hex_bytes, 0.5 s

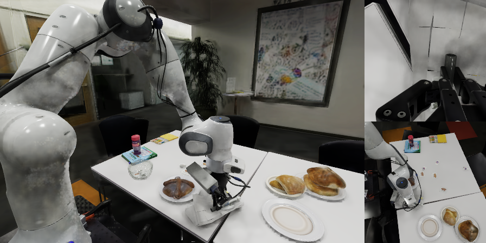R 118 510 563, 0 100 0, -42 0 91, 14. Camera 534, -1 29 96, 100 3 0

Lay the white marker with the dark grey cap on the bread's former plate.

84E7608028077FD84BFFF
